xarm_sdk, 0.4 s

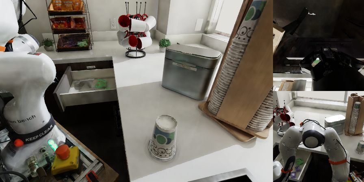R 273 424 -63, 30 -30 -90, 69 72 -2, 30. Camera -64 -502 407, 68 48 -55, 58 -81 0
arm.set_servo_cartesian([273.2, 424.3, -63.2, -179.0, 25.3, 136.9])
arm.set_gripper_position(289)

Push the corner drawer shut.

arm.set_servo_cartesian([279.8, 433.3, -66.4, -179.9, 26.0, 137.2])
arm.set_gripper_position(284)
